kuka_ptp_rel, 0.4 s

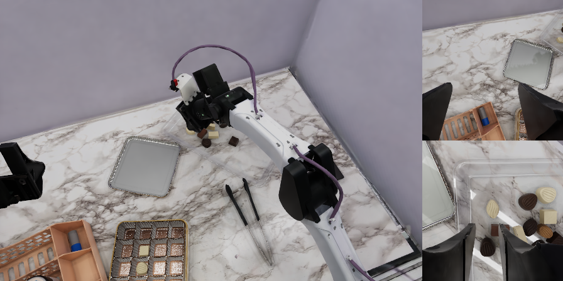R joints 15 147 137 -38 -16 -17, 602 -118 85, 56 43 -71, 60 -80 0, 29. L joints -6 84 88 -29 5 2, 434 251 336, 89 -18 -42, -19 -98 1, 87. Camera 122 -9 765, 50 -18 -85, -33 -94 0

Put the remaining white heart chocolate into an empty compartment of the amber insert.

R: PTP_REL {A1 -0.05, A2 0.60, A3 0.65, A4 -0.29, A5 -0.17, A6 0.05}
R: GRIP(28.5)
